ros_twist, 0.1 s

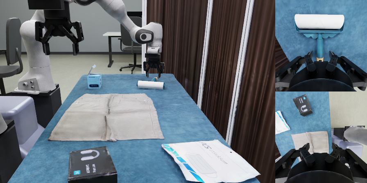R 327 -262 311, 0 -1 -100, -100 3 0, 85. L 655 426 49, -2 -1 -100, -98 20 2, 63. Camera 596 -967 430, -3 94 -33, 100 3 0

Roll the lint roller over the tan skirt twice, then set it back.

right_twist: {linear: {x: 0.000, y: 0.000, z: 0.000}, angular: {x: 0.00, y: 0.00, z: 0.00}}
right_gripper: {position: 0.085}
left_twist: {linear: {x: 0.000, y: 0.000, z: -0.020}, angular: {x: 0.00, y: 0.00, z: 0.00}}
left_gripper: {position: 0.063}
